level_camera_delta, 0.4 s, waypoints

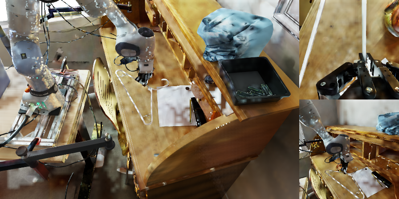R -27 928 887, -3 100 6, 64 -2 77, 7. Camera 1001, 0 77 64, 100 0 0

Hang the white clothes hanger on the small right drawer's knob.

R490486494499501502493
